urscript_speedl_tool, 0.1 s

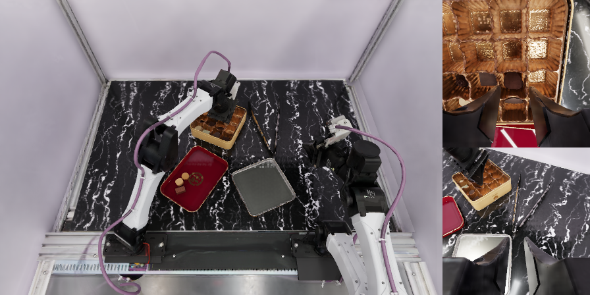R 263 691 432, -41 25 88, 91 0 42, 22. L 2 856 646, 20 89 42, 91 -1 -42, 39. Camera 938, 0 86 52, 100 0 0

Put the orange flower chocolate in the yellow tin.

speedl(in_tool([0.000, 0.000, 0.000, 0.00, 0.00, 0.00]), a=5) # right
rq_move(191) # right
speedl(in_tool([-0.085, -0.015, -0.102, -0.03, 0.13, 0.06]), a=5) # left
rq_move(144) # left
